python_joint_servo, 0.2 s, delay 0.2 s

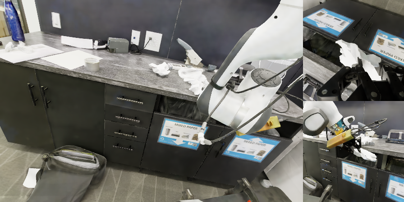R joints 25 20 -21 -156 53 210 -47, 455 -156 3, 41 -45 -79, 12 89 -44, 32. Camera 26 377 372, 80 -26 -54, -18 -97 18
arm.servo_j([0.436, 0.342, -0.362, -2.724, 0.933, 3.665, -0.820])
arm.gripper.move(0.032)

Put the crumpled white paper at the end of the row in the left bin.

arm.servo_j([0.543, 0.611, -0.386, -2.505, 1.036, 3.613, -0.782])
arm.gripper.move(0.001)
